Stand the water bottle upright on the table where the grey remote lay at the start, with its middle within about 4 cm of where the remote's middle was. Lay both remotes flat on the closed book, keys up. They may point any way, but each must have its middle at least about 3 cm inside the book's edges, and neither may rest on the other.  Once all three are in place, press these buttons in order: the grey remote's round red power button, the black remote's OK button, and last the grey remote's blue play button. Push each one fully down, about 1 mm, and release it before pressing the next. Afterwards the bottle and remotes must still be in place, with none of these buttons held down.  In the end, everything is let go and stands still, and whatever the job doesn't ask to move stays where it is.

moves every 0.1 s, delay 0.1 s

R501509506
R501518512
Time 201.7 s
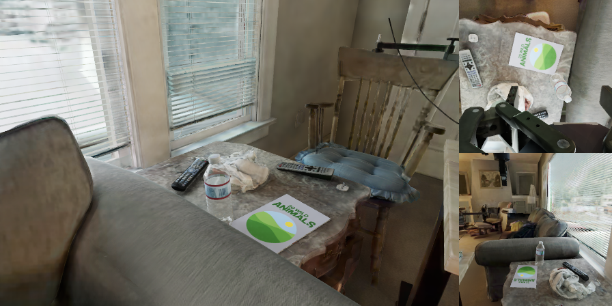C524 R561484401493600495443492419088e680412369

R502537525501498499500
R504552536
R506565546501497499500
R507572551501496499500
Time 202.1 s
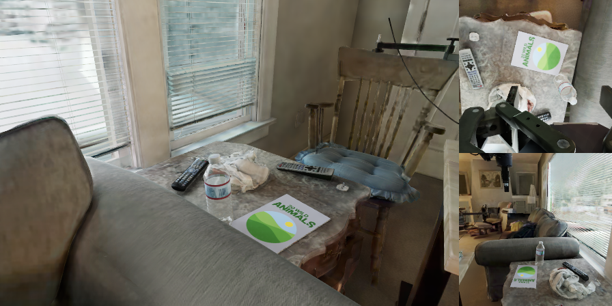C524 R561496409494600495443492418088e676410371

R507575553502496498500
R507575553502496498500
R507574552502495498500
R506574552502495498500
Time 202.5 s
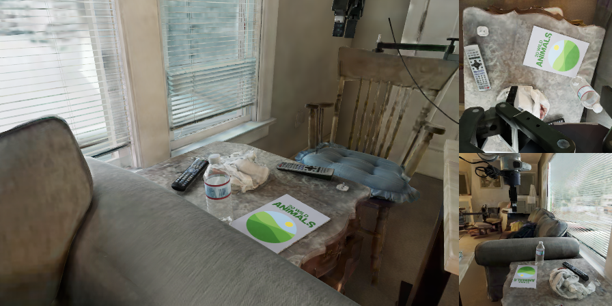C524 R562518423495600496445493417088e665408377

R506574552502495498500
R506575552502495498500
R505575552502495498500
R505576552501496498500
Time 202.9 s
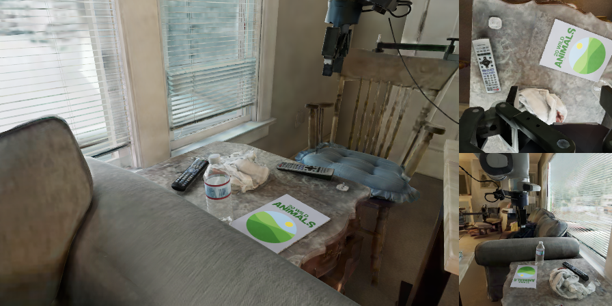C524 R564540438496600497448495415088e650408389

R505576553501496498500
R503576554501495498500
R502576556501495498500
R501577556501495498500
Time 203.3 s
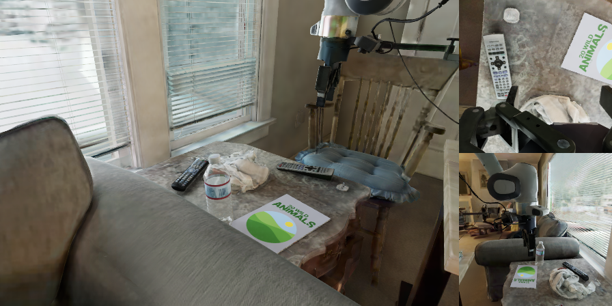C524 R567561452497600498450496413088e633414404

R500578556502495498500
R500579556502495498500
R500577553502495498500
R500576550501495498500
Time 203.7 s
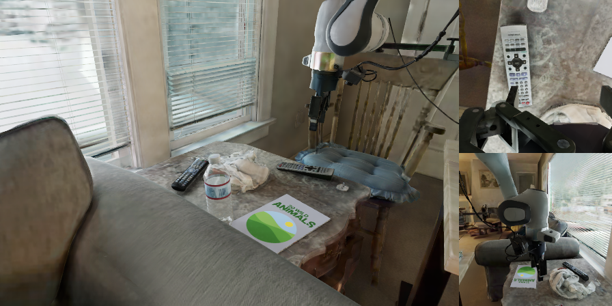C524 R568586468499600499453499412088e618428421

R499570540501496499500
R498564531501497499500
R497553521
R497544513
